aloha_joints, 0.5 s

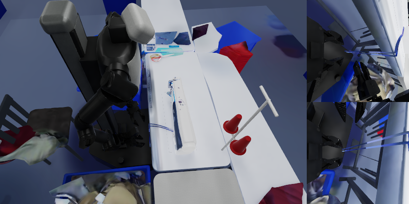R joints 44 -13 15 -75 -1 -18 -4, 75 -187 -182, 63 17 -76, 26 -97 0, 36. L joints 41 2 -20 -83 -37 -5 -15, 71 -45 -153, 40 -59 -71, -83 -56 0, 51. Camera 95 -715 1111, 6 56 -82, 99 -11 0
[0.711, 0.032, -0.355, -1.445, -0.639, -0.095, -0.264, 0.55, 0.774, -0.225, 0.259, -1.305, -0.021, -0.308, -0.064, 0.39]

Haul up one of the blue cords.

[0.711, 0.032, -0.355, -1.445, -0.639, -0.095, -0.264, 0.55, 0.446, -0.151, 0.364, -0.887, -0.062, -0.398, -0.083, 0.25]
